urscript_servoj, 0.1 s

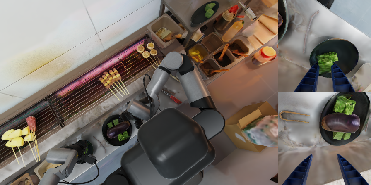R joints -90 -37 88 -128 124 -69 28, 256 46 145, 18 26 -95, -6 97 25, 59. L joints 96 118 64 -123 -99 -45 20, 222 390 89, -3 1 -100, -52 85 2, 24. Camera 140 24 1123, 18 -13 -98, -57 -82 0
servoj([-1.5792, -0.6374, 1.5328, -2.2383, 2.1594, -1.2008, 0.4874]) # right
rq_move(107) # right
servoj([1.6842, 2.0554, 1.1177, -2.1386, -1.7241, -0.7903, 0.3480]) # left
rq_move(194) # left

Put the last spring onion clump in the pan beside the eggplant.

servoj([-1.5639, -0.9947, 1.5452, -2.4551, 2.1002, -1.0538, 0.2567]) # right
rq_move(106) # right
servoj([1.6645, 2.1639, 1.1313, -2.3196, -1.8738, -0.8646, 0.2605]) # left
rq_move(224) # left
